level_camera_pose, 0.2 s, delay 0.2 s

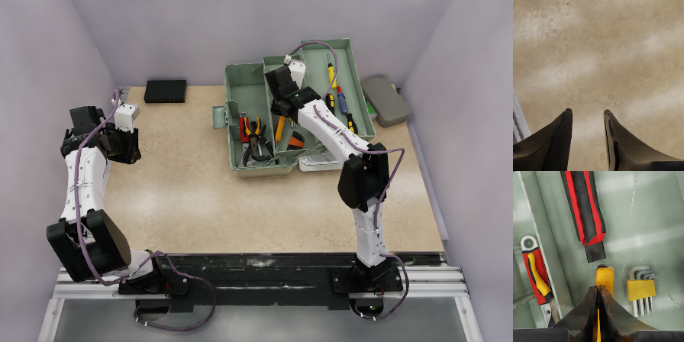R 87 780 664, 6 66 75, 98 11 -18, 0. L -365 788 495, 17 77 61, 96 0 -27, 32. Camera 972, 0 88 48, 100 0 0
R522695416506566575598511482000 L409697374517577561596500473032

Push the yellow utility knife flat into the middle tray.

R521697416503567574599510487000
